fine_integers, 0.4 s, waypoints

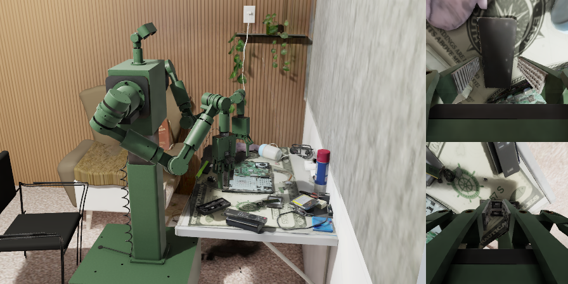R 404 -255 133, 0 1 -100, -71 -70 0, 22. L 457 358 26, 3 -2 -100, 89 -45 4, 72. Camera 516 -1776 874, -10 93 -34, 99 10 0
40383,-25515,13256,-28942,12077,112,2182,45695,35806,2626,26425,16365,320,7201

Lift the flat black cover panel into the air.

40388,-25511,13280,-28940,12095,132,2318,45786,36137,1083,26419,16375,317,7460
